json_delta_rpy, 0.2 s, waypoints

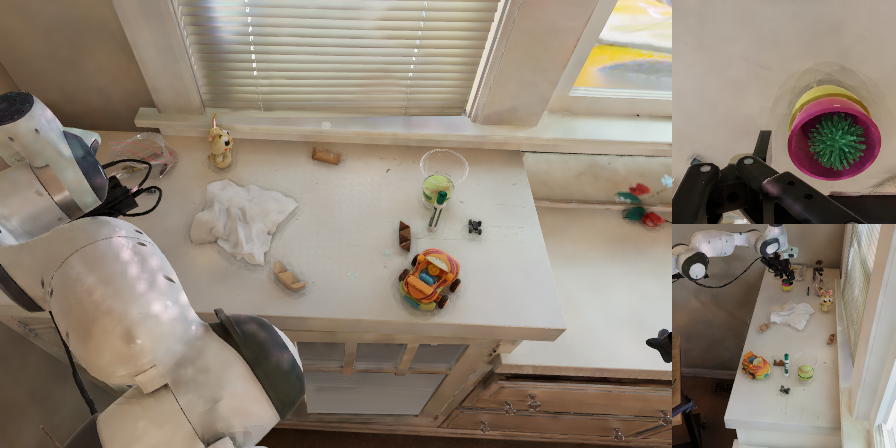R 766 287 51, 18 5 -98, -35 94 -1, 88. Camera 147 5 775, 55 -18 -82, -30 -95 0

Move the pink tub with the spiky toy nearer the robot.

{"arm": {"position": {"x": 1.1, "y": -0.7, "z": -0.8}, "rotation": {"roll": 0.8, "pitch": -0.7, "yaw": 0.4}, "grip": 0.55}}
